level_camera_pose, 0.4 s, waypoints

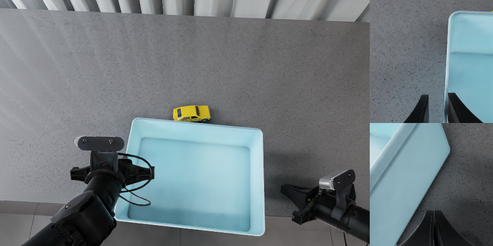R 237 624 118, -62 59 52, 78 46 41, 0. L -143 568 172, -2 77 63, 100 1 2, 17. Camera 686, 0 91 42, 100 0 0
R559656280438559552578546541000 L464642293498577563600501502017

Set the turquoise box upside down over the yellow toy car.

R559656279438559552579546541000 L454635284508582556600491500010
